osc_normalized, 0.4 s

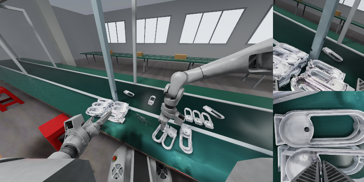R 210 -168 56, 0 0 -100, -76 65 0, 4. L 215 256 207, 94 -2 -35, 10 -95 30, 119. Base. Camera -117 26 611, 84 0 -55, 0 -100 0

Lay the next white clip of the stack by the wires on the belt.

[0.032, 0.042, 0.261, 0.001, 0.000, 0.004, 1.00, 0.000, 0.000, 0.000, 0.000, 0.000, 0.000, -0.97, 0.000, 0.000, 0.000]
